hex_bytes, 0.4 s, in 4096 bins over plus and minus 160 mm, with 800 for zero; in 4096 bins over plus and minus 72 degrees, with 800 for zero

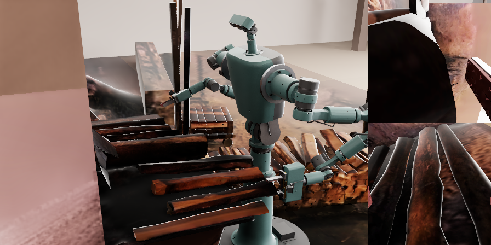R -109 697 2186, -87 37 -32, -22 29 93, 86. L 331 805 1466, -93 0 -37, 0 -100 0, 55. Camera 823, 0 34 94, 100 0 0

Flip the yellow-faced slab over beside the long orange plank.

80080080080080080000080B7E67FC8098027FDFFF
